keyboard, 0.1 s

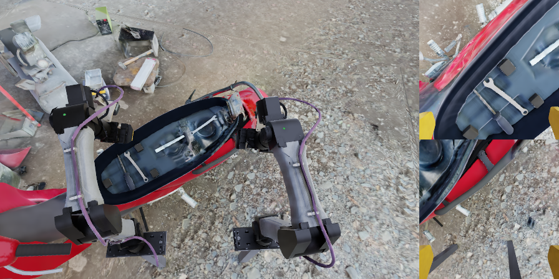R 160 670 429, -8 90 44, 99 11 -4, 88. L -313 648 450, 4 89 45, 100 1 -9, 88. Camera 1530, 1 83 55, 100 -1 0

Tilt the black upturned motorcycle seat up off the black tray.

R> a22 f10 s7 e3 j2 x3 L> d3 f4 w8 i1 e4 x4
